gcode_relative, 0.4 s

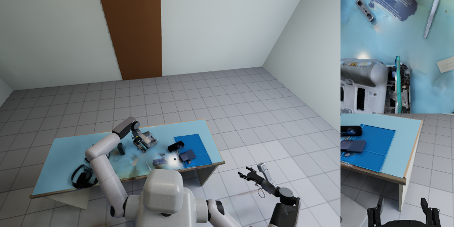R 257 -529 162, 69 42 -59, 50 -87 -3, 70. L 499 258 59, -2 -4 -100, -78 63 -1, 12. Camera -94 2 1147, 65 0 -76, 3 -100 3

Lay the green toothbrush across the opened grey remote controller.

T2 G91 G1 X-0.3 Y-0.5 Z-10.9 A0.1 B0.2 C0.0 S0.0
